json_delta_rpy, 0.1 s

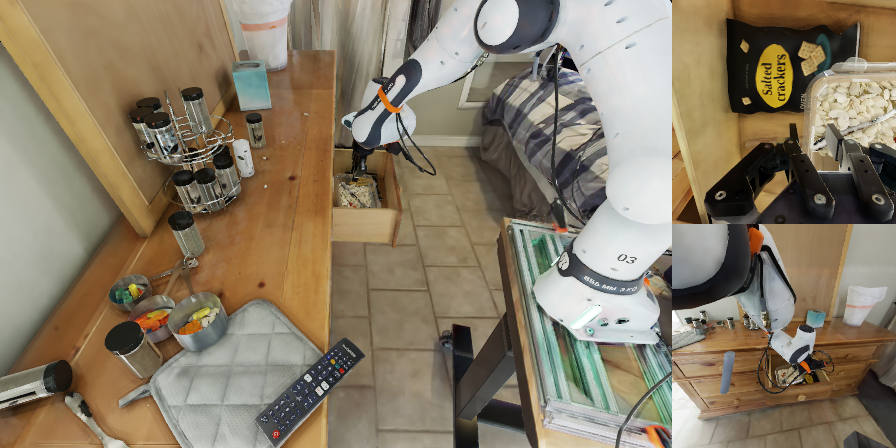R 552 -434 -157, 20 -7 -98, -31 94 -13, 36. Camera 387 509 507, 17 -71 -69, -97 -24 0

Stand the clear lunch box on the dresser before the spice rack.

{"arm": {"position": {"x": 0.0, "y": 0.0, "z": -1.4}, "grip": 0.36}}
